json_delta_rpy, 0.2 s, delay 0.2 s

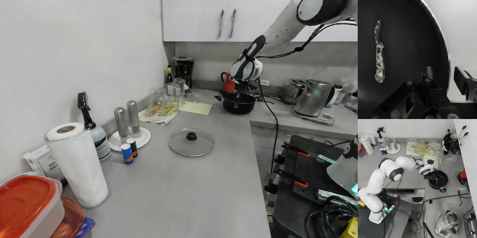R 541 -375 86, 0 -5 -100, -26 97 -5, 34. Camera 253 641 494, 55 -68 -48, -78 -63 1

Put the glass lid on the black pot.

{"arm": {"position": {"x": -0.6, "y": -0.5, "z": 5.1}}}
